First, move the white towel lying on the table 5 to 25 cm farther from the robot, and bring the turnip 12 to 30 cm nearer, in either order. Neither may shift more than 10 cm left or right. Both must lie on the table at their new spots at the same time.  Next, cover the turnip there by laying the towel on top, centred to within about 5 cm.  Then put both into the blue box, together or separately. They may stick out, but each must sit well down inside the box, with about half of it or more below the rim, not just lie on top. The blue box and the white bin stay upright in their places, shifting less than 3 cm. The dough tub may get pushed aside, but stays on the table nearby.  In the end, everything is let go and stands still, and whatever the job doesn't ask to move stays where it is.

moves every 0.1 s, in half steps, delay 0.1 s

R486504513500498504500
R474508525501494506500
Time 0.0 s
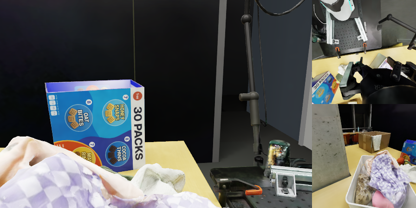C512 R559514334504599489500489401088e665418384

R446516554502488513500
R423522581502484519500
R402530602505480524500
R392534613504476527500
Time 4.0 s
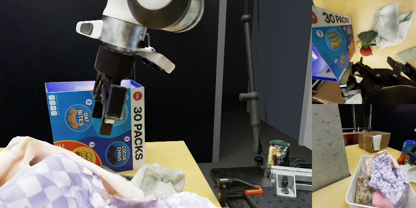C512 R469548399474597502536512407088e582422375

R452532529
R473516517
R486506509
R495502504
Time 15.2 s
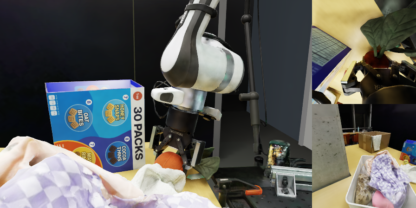C512 R508585424478597491581513442075e578429402

hold
R504504498499498503514
R504504498499498503514
R504504498499498503514
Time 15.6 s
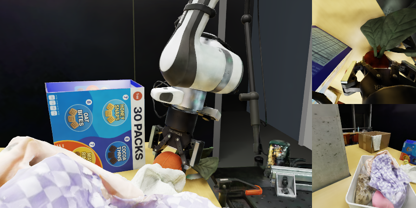C512 R508585424477597491580513442078e578430402

R502502499498498501508
hold
R498496501
R499494498
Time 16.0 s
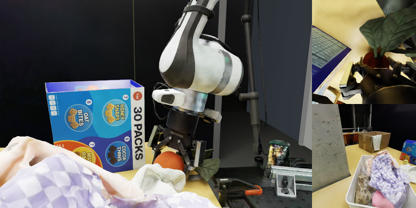C512 R508586424477597490581514443088e578430403

R499496498
R501496497
R501496497
R501496497
R506480499
R509464500
R515442504
R523426507
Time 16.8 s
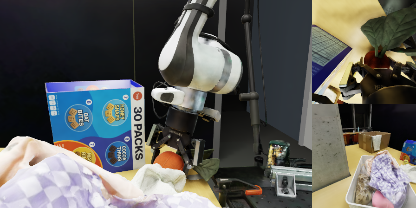C512 R507584424476597490581514443088e579429403

R534412506
R541404503
R546396498
R549392497
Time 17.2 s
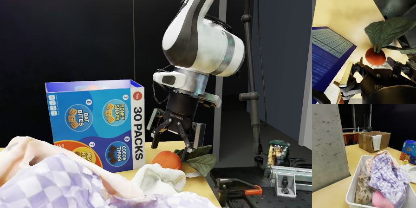C512 R508573427475596489581515443088e586423399

R548408495
R546424494503502496500
R540454490502502495500
R533476491502502495500
